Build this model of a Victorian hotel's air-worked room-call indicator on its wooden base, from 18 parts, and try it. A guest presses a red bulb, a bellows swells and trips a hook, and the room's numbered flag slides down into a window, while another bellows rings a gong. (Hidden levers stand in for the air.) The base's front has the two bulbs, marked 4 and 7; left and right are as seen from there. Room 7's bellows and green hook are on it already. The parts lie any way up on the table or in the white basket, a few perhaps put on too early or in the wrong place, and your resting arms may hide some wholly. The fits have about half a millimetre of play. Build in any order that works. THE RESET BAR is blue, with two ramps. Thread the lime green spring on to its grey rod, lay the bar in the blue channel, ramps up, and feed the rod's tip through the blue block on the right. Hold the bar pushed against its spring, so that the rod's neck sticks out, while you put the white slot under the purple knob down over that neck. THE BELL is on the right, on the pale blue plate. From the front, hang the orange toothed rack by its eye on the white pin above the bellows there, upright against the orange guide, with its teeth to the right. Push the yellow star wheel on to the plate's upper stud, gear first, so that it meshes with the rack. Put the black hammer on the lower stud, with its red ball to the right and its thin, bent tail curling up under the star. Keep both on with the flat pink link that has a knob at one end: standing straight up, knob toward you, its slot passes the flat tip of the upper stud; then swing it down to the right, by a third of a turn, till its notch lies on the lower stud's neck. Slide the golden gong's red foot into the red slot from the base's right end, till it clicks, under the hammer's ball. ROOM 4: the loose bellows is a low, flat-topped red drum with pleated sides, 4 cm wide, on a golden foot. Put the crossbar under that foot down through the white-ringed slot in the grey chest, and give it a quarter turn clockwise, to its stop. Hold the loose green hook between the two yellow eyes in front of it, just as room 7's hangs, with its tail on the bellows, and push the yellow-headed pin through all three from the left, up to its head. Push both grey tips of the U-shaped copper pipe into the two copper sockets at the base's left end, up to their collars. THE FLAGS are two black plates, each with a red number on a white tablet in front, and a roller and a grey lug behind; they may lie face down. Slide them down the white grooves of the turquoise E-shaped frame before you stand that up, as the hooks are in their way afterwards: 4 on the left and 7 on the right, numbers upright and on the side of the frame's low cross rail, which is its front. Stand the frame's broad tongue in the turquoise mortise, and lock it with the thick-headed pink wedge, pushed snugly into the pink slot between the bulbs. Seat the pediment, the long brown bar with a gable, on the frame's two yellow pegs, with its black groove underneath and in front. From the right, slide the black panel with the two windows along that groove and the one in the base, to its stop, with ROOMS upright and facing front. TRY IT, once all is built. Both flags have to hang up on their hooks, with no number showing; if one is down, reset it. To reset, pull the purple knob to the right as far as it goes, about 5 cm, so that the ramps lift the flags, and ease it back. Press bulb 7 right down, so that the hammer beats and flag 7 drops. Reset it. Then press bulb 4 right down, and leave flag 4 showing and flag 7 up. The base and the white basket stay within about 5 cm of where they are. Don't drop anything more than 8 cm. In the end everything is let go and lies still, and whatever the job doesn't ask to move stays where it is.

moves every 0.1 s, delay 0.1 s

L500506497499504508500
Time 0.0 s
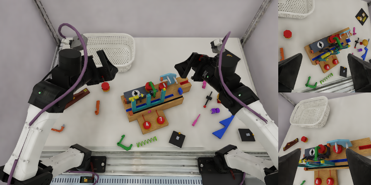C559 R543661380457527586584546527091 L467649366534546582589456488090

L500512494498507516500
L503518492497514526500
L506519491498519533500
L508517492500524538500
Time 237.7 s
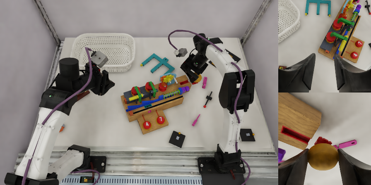C559 R568721405482597514563501578058 L470667367564542564573493432037

R497487504503501502490
R498489504503500502490
R499492503
R500494502
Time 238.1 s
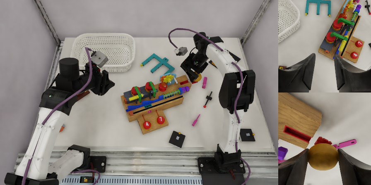C559 R567720406480597515563501577058 L470667367564542564573493432037

R500495501
R501496501
R501497501
hold
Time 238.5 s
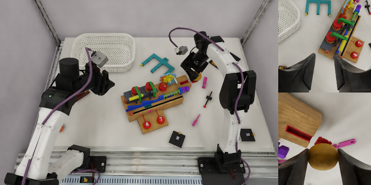C559 R567718406480597517563500578058 L470667367564542564573493432037

R501502501
R501502501
R501502501
R501502501
R500502501
R500502501
R500502501
R500502500
R500502500
R497502500
R494502499
R492502498
R491502498501499499490
R492502498
R492502498
R493503497
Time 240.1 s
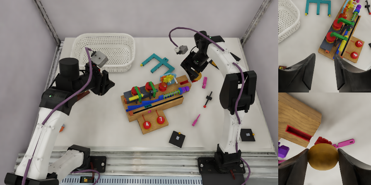C559 R567718407479596517563499578058 L470667367564542564573493432037

R495502497
R496503497
R495503496
R495503495
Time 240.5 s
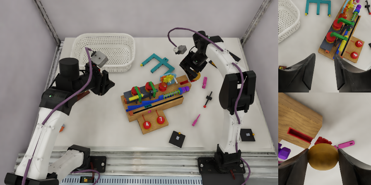C559 R565718407479596518562499578058 L470667367564542564573493432037

R495502494
R495500495
R496499495
R495499495
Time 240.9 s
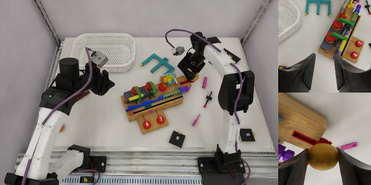C559 R563718406480596517562499578058 L470667367564542564573493432037

R493499495
R494500496
R493500496
R491500496
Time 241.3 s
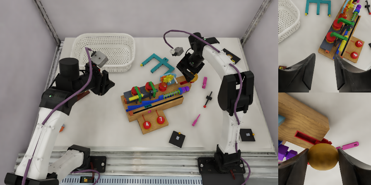C559 R562718405481597517563498578058 L470667367564542564573493432037

R491500496
R490501496
R491501496
R492501496
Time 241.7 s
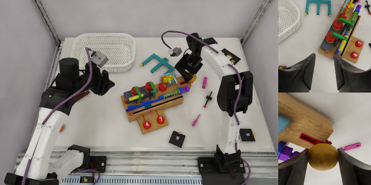C559 R560718404481597517563498578058 L470667367564542564573493432037

R494501497
R497501498
hold
hold
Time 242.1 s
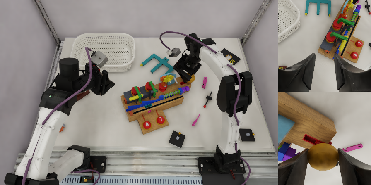C559 R559718403481597518563498578058 L470667367564542564573493432037

hold
hold
hold
hold
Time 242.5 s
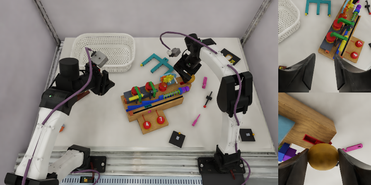C559 R559718403481596518563498578058 L470667367564542564573493432037

R499501499499500501520
R500501500499500501520
R500501499499500501518
R500501499
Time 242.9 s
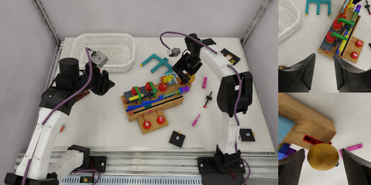C559 R558718403481596518563498578076 L470667367564542564573493432037

hold
hold
hold
hold
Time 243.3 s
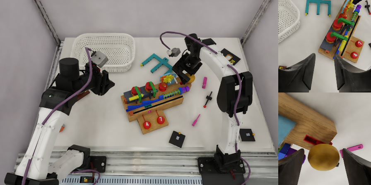C559 R558718403480596518563499578077 L470667367564542564573493432037

hold
R503497497
R506493495498500499500
R508485492497500498500
R509477489497500498500
R509463487497499499500
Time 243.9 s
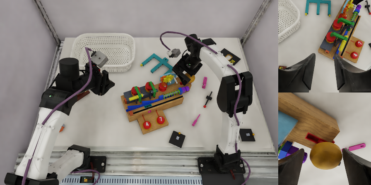C559 R559717401481597514563501578077 L470667367564542564573493432037

R510453485497499501500
R510446488493502512488
R511443491489505522488
R514460497485510531464
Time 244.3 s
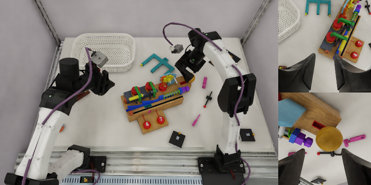C559 R560702400473595513564508576066 L470667367564542564573493432037

R516488499479512536472
R513520498473513539460
R508530502473513542476
R505529509478515544468
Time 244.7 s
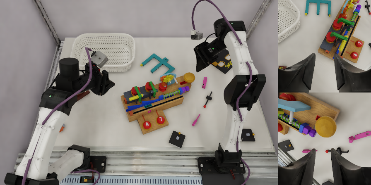C559 R569700402444583506568542560017 L470667367564542564573493432037

R503525515483517545482
R503529517485517543492
R503536518486518541500
R499538516488516535500
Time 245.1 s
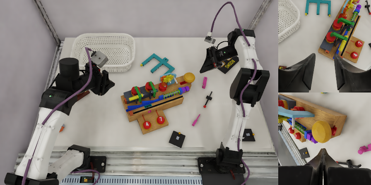C559 R573708406419557508555573540000 L470667367564542564573493432037

R496536512489514529500
R491526509493510522500
R487520508495507518500
R486517504496506514500
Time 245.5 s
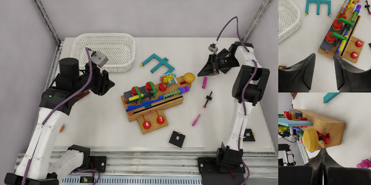C559 R572716408409540514542586527000 L470667367564542564573493432037

R485515501497504512500
R484511496496503509500
R483502494498501507500
R485495496500500506500
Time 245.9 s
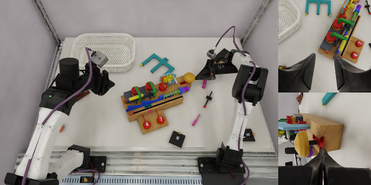C559 R569723406407535515537591519000 L470667367564542564573493432037

R489489499503500504500
R494486502504500504500
R496487501503500503500
R496489501502500504500
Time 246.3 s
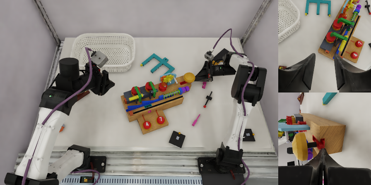C559 R567723405407534515536591520000 L470667367564542564573493432037

R496490500502500503500
R497491500502500503500
R497493500
R498496499
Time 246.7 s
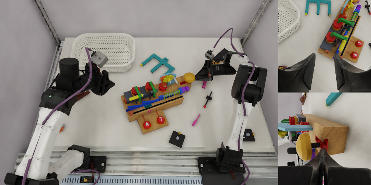C559 R567720406406531516534592521000 L470667367564542564573493432037

R498500499
R499502499
R500502499
R500502499
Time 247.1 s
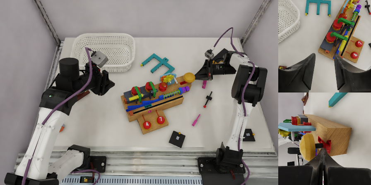C559 R566720406406530516533592521000 L470667367564542564573493432037

R500502499
R500502500
R501502500
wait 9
R498501500
R495501499
R493501498
R490501495
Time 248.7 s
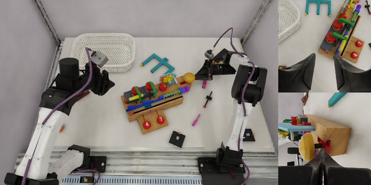C559 R566721405406530516533592522000 L470667367564542564573493432037

R489498495
R490494496
R489495496
R489496496
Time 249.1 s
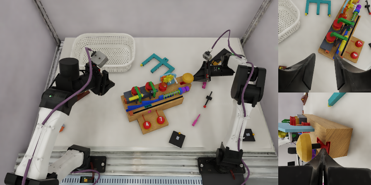C559 R563721404406530516533592522000 L470667367564542564573493432037

R489496495
R489496496
R489496496
R489497496
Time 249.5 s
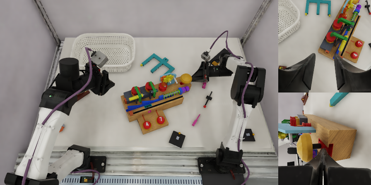C559 R561721404406530516533592522000 L470667367564542564573493432037

R487497495
R486498494
R486498493
R486499494
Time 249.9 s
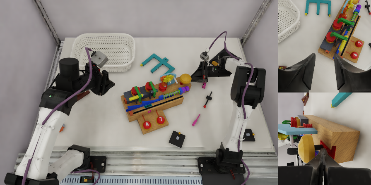C559 R558721402406530516533592522000 L470667367564542564573493432037

R489499496
R489499496
R491499497
R492499498
